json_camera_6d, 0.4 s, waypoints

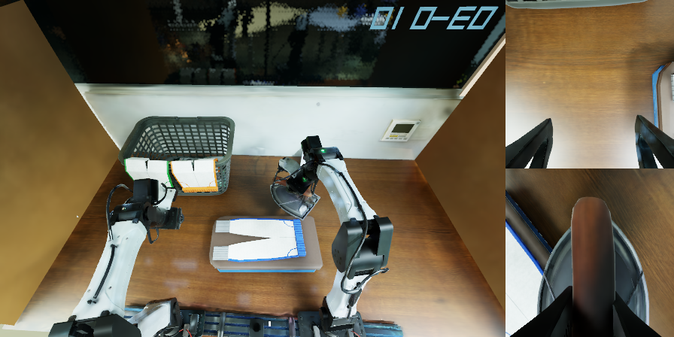R 146 71 806, -30 42 86, 63 -58 51, 29. L -281 173 743, 3 25 97, 100 4 -4, 67. Camera 862, -2 -65 -76
{"right": {"position": [0.146, 0.071, 0.806], "rotation": [-0.714, -0.694, 0.092, 0.634, -0.584, 0.506], "gripper": 0.029}, "left": {"position": [-0.281, 0.173, 0.743], "rotation": [0.044, -0.966, 0.254, 0.999, 0.035, -0.039], "gripper": 0.067}}

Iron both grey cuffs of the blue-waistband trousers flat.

{"right": {"position": [0.183, 0.050, 0.791], "rotation": [-0.594, -0.801, 0.073, 0.740, -0.509, 0.440], "gripper": 0.000}, "left": {"position": [-0.238, 0.187, 0.743], "rotation": [-0.005, -0.965, 0.263, 1.000, -0.007, -0.010], "gripper": 0.067}}
